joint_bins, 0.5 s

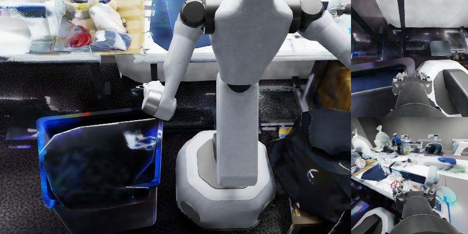R joints -132 50 109 123 51 -36 -55, 292 -434 245, 72 33 -61, 40 -91 -2, 90. L joints 113 -70 -40 -100 -17 34 10, 96 349 -250, 28 -8 -96, -3 -100 7, 33. Camera -1196 311 1385, 62 -2 -79, -3 -100 0

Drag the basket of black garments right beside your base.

128 128 128 128 128 128 128 255 127 131 133 126 121 132 116 88
